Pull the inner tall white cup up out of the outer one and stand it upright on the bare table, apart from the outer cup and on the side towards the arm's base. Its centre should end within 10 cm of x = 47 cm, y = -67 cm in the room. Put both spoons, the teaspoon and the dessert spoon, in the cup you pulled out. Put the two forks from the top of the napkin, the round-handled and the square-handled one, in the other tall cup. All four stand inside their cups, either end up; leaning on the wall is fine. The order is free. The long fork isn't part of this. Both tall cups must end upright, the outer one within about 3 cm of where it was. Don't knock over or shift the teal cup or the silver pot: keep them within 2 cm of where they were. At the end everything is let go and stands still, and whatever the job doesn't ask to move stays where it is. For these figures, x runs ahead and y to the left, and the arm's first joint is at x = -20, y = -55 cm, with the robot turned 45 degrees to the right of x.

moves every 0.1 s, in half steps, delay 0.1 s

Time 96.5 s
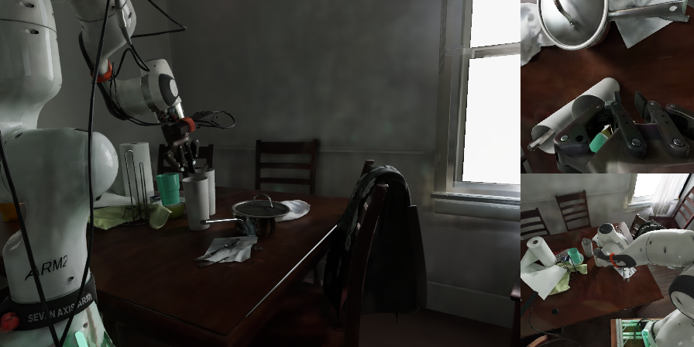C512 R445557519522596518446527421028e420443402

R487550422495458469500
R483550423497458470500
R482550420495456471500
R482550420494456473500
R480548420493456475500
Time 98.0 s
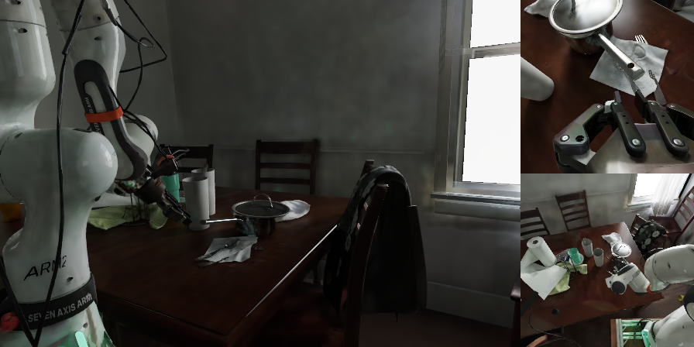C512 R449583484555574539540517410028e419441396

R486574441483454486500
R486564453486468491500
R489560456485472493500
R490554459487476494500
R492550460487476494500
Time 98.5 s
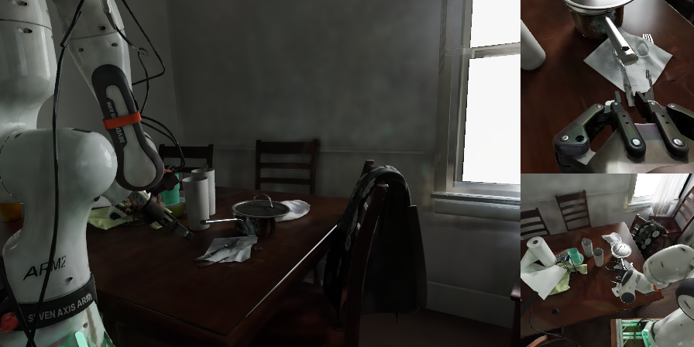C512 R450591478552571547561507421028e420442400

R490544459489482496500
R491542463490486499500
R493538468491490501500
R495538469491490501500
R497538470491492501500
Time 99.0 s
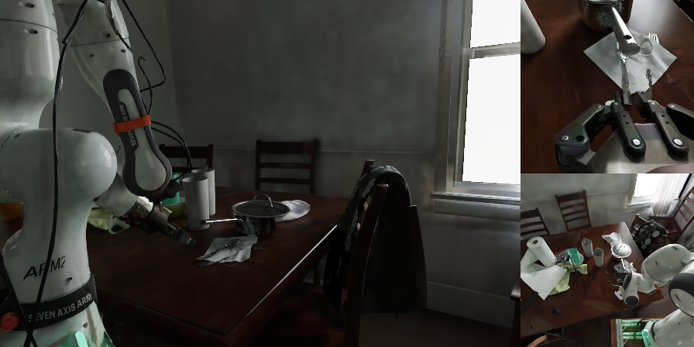C512 R451595476550570551569503427028e421444404

R497540472491492501500
R497538472491494501500
R492532472491496503500
R491528476491498503500
R490524478492498504500
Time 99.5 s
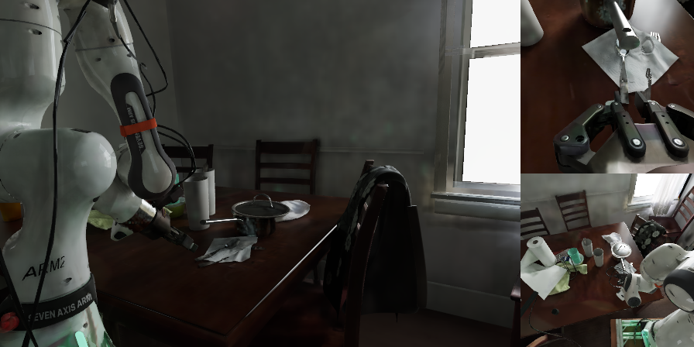C512 R452598475550570552571501430028e422445407

R490520480492498504500
R490520478492500504500
R490520478492500504500
R490520480492500504500
R488514484494500504500
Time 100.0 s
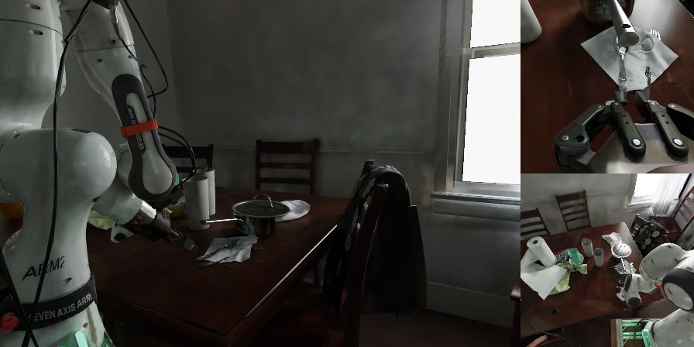C512 R452600474550570551572500430028e422445408

R489508488
R494502494
R497498497
R499496497
R501496498
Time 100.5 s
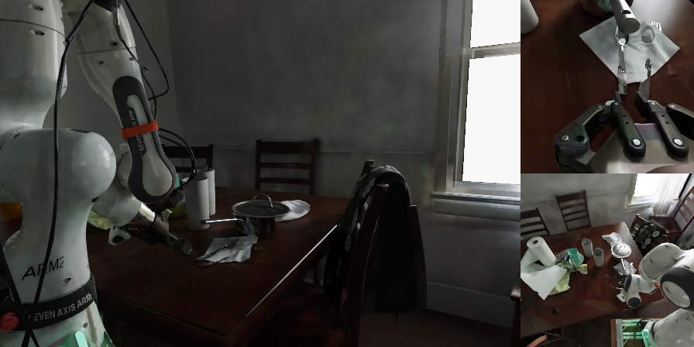C512 R451601473548572550572500430028e422445409

R500496500
R500496500
R500496500
R500496500
R500496500
R500496500
R500496500
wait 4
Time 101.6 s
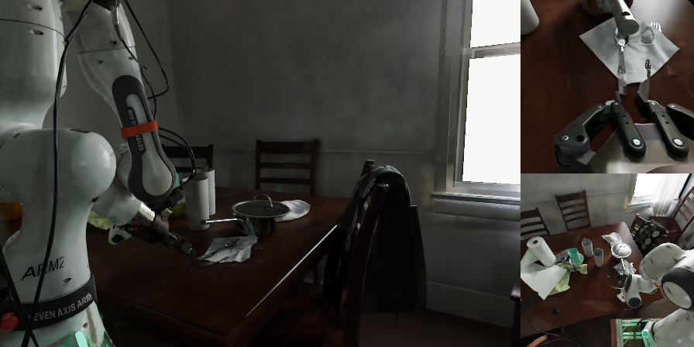C512 R451601473548572550572500430028e422445408

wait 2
R510506509
R518510521500502500500
R527516528
R531520535
R527526532
R522534528
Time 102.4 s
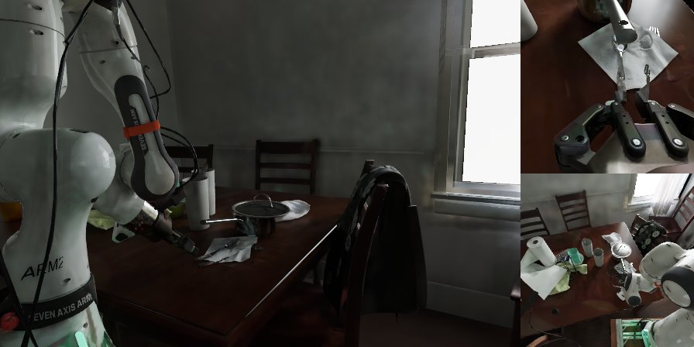C512 R453600475549571550571501429028e423446409

R518538523
R517538520
R517538520
R515534518
R514532515
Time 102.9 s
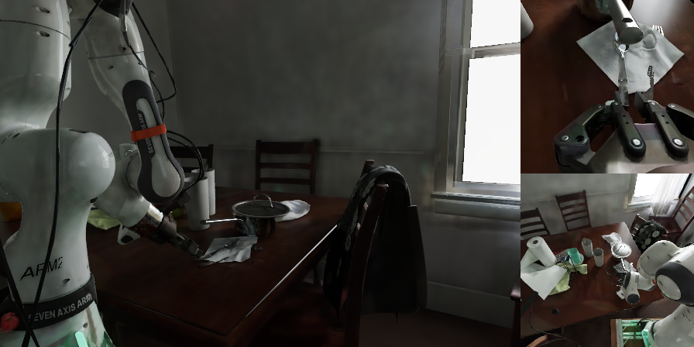C512 R455604477549572549571501429028e424448413

R512530514
R512526514
R512522514
R512518514
R512516514
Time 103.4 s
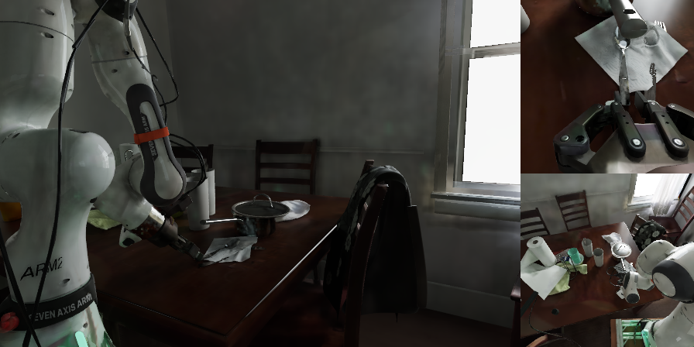C512 R455605477548573549570501429028e425449416

R513516513
R511514510
R506512506
R503508503
hold
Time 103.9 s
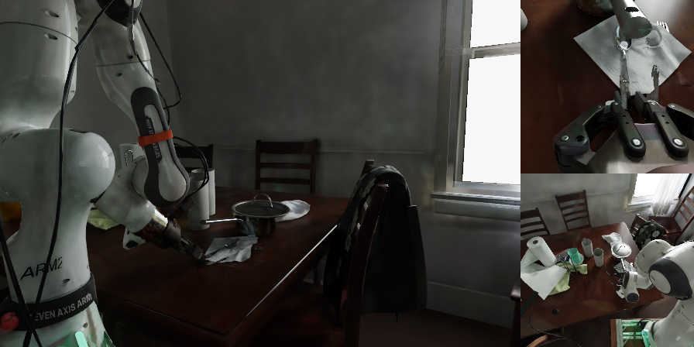C512 R457607479549572549571500430028e426450418

R500500500
hold
hold
hold
R501500498500500500472
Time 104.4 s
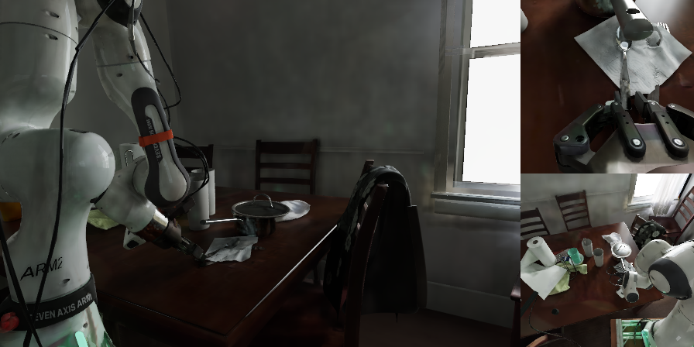C512 R457607479549572550571500430028e426450418

R499500497500500500472
R499500497500500500476
R499500497500500500485
R499500497500500500486
R499500497500500500486
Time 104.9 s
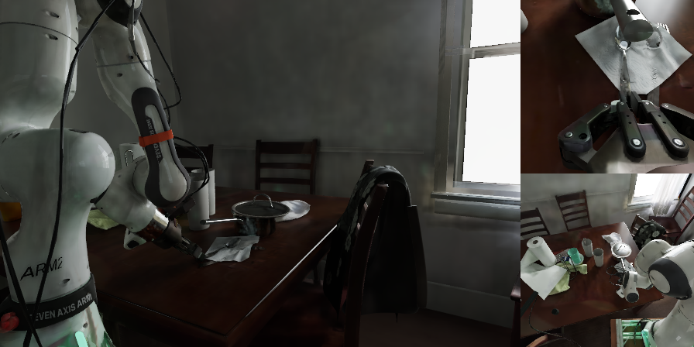C512 R457607479549572550571500430015e426450418

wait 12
R499486497
R499472497
R487460489499506504490
R475448481498510508490
R454440466498520512490
R438436457498524514490
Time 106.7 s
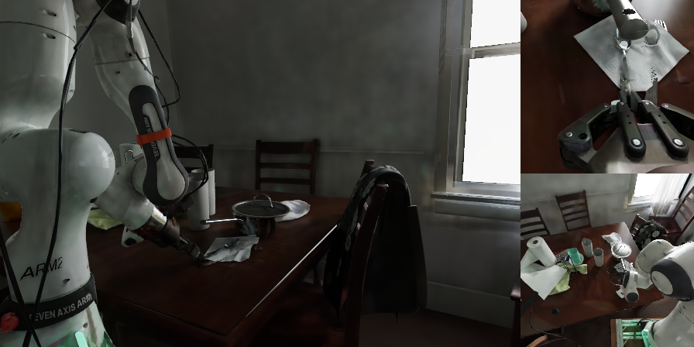C512 R455605477548574546567503426015e425448415

R446444466497518510490
R441442462497520510490
R439442455496528513490
R452450466497522510490
R460448474499524510490
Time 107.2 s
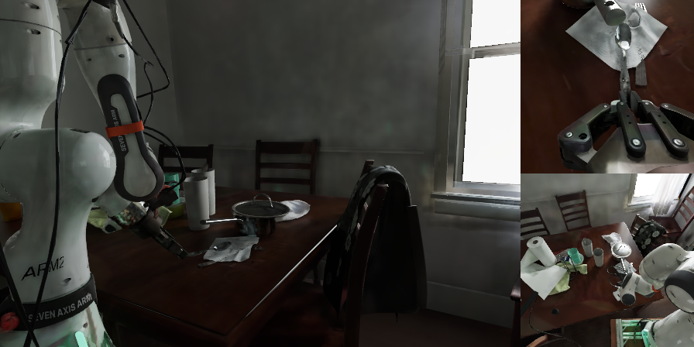C512 R445599469550579536552506415015e421444404

R469446479501528509490
R487442496501536509490
R502436513504538508490
R524428529504542508490
R540424538504544506490
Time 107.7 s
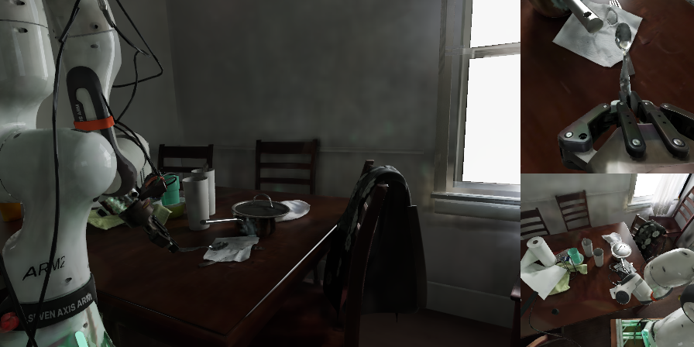C512 R443593467553582524529509405015e418441395

R543418541507544511490
R540416538508542515490
R530412537512540521490
R521408538516536522490
R512404552519534525490
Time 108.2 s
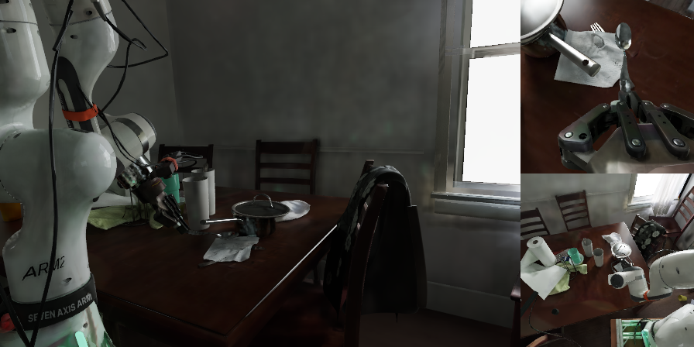C512 R450581473550586513497516401015e418440387

R508402566521532526490
R503400587522530530490
R498400602523530533490
R494402614522528535490
R491402617522528537490
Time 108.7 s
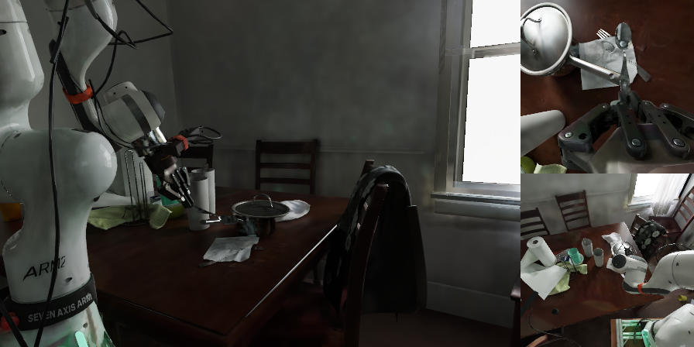C512 R451566486537592515470527409014e418439381

R489404618522526537490
R487406618521526538490
R485408617521524538490
R485406617521522540490
R485404617521522540490
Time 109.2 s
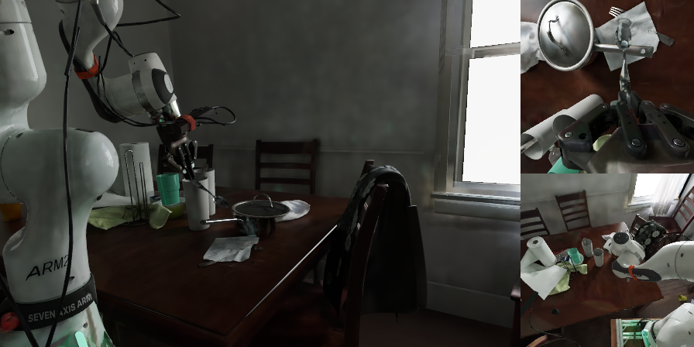C512 R450551503519596523445530422014e420439383

R487400618520520542490
R487398618522520543490
R488396616522518543490
R486398615524518543490
R486400613524516543490
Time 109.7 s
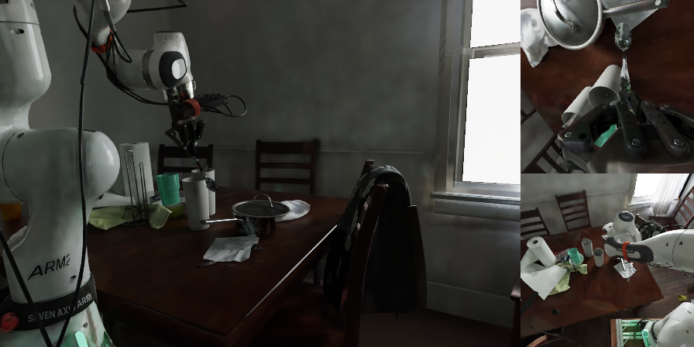C512 R448535521499594533424521438014e421440389

R486408613526514544490
R487414611526514544490
R488434595522510537490
R490452577517504526490
R491464560515500520490
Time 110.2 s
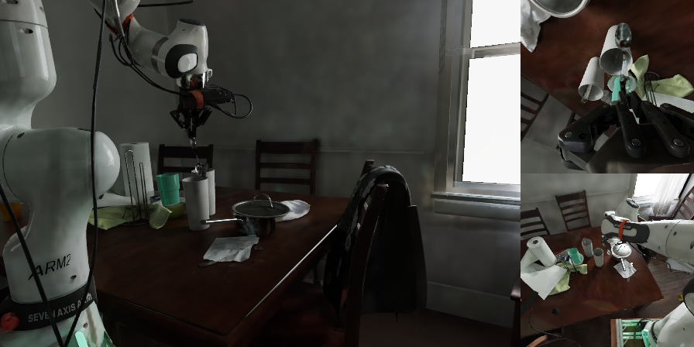C512 R447525535482588544413506452014e422441396

R492468552514498515490
R491468546514498515490
R494466544515498513490
R495466542515498513490
R496466537514496509490
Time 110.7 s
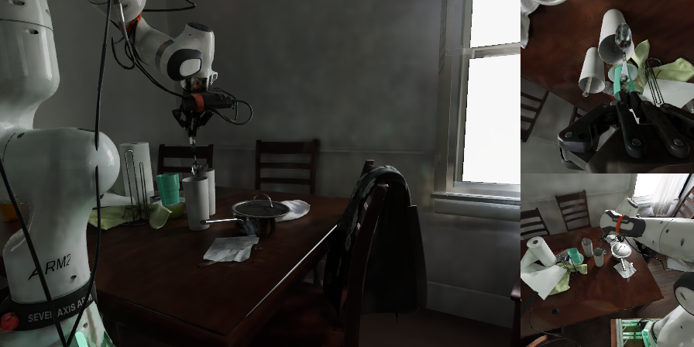C512 R446526540476585547410500456014e422442400

R496466530511494506490
R498466525511492504490
R497466522511492504490
R497466522512492502490
R500468521510492501490
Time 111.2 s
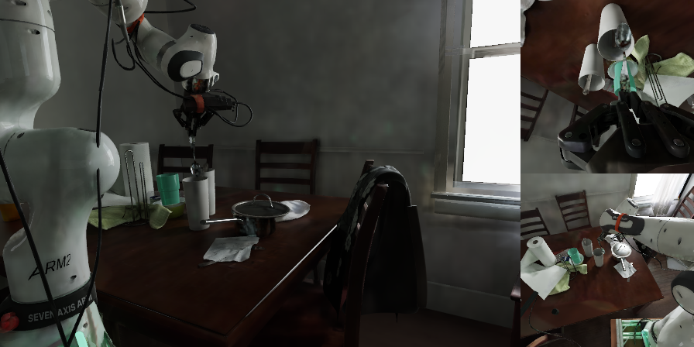C512 R445525541475584549410499456014e422443401

R498472518508494501490
R500482513506494500490
R499492508
hold
R498504499
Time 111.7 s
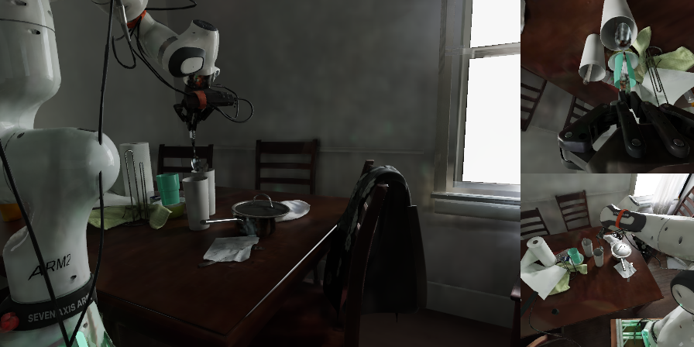C512 R445521544473582551412500453014e422443402

R498504499
hold
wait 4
R494504513
R484508529
R479520544
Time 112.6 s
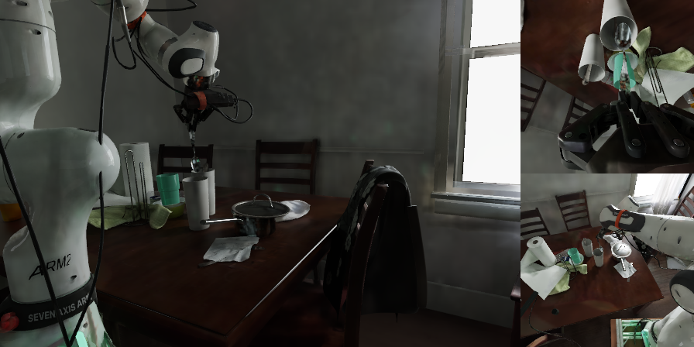C512 R444522544472582551412500452014e422443404

R478532556
R486554548
R495570536
R501586521
R507594511
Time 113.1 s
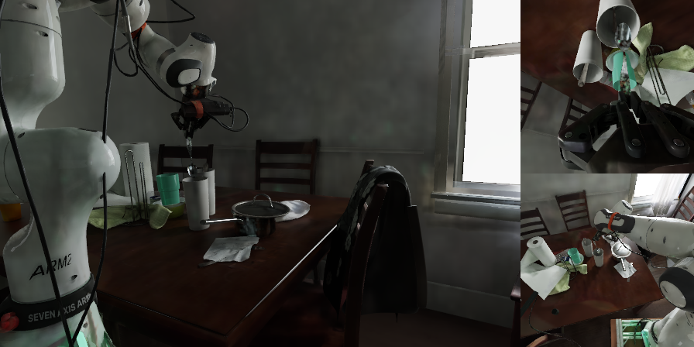C512 R441531550472582550412499452014e421446410

R508584502
R508588496
R507588492
R506584489
R506588487
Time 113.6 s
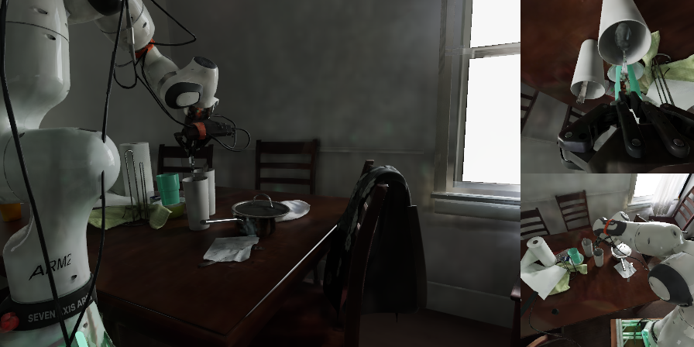C512 R441547551472582550412499452014e421449417

R506588487
R506584487
R506560489
R506550489
R505542491
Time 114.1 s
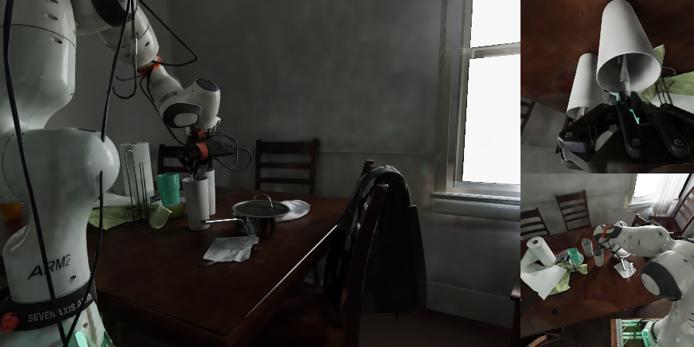C512 R442561550472582550412499452014e422453423

R505538491
R506536489
R506532489
R506528489
R503526490
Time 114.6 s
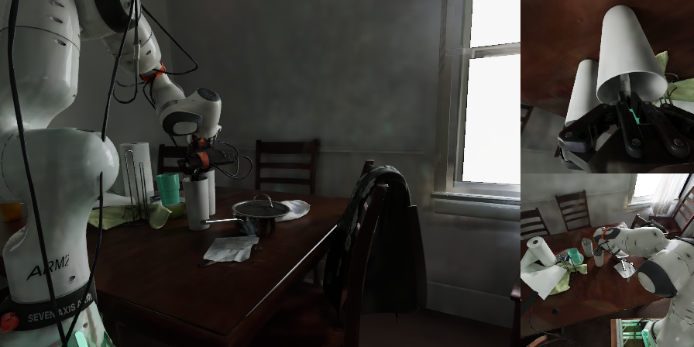C512 R442567550472582550412499452014e422455425

R503524490
R503524490
R505520491
R505514491
R505508491
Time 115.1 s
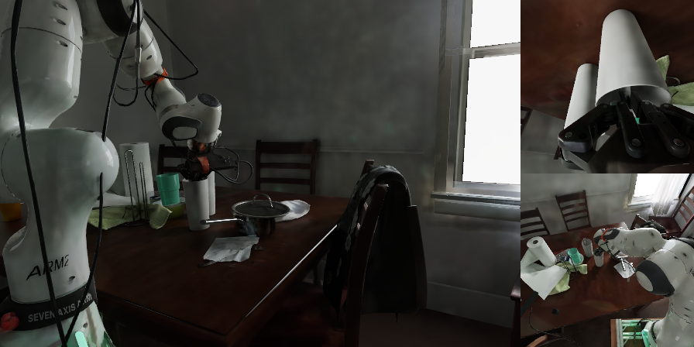C512 R442570550472582550412499452014e423456427

R504504493
R504502493
R502502492
R501502492
R499500491
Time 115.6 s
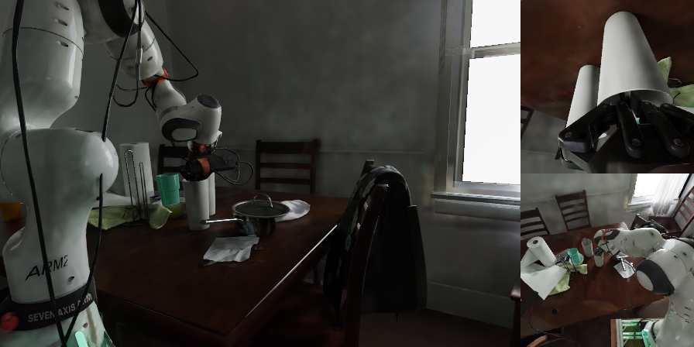C512 R443571550473582551412500453014e423456427

R498500493
R498500493
R498500493
R498500493
R497500495
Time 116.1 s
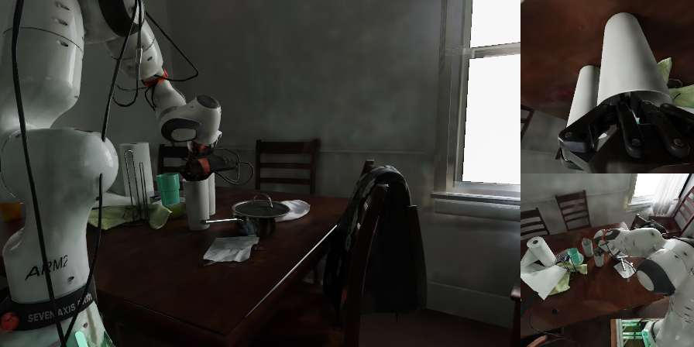C512 R443571549473582551412500453014e423456427

hold
hold
hold
R499498502500500500514
R499498502500500500514
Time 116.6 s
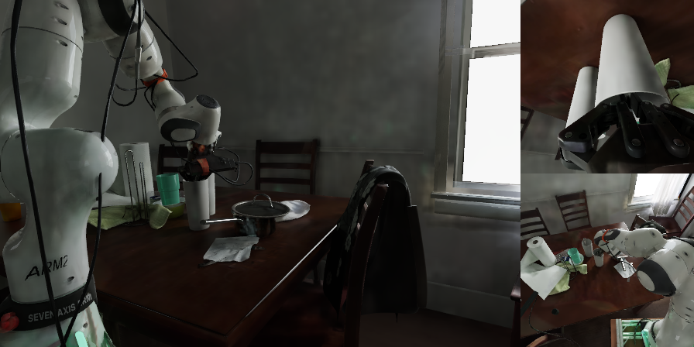C512 R442571549473582551412500453014e423455426

R499498502500500500514
R499500502500500500506
hold
hold
hold
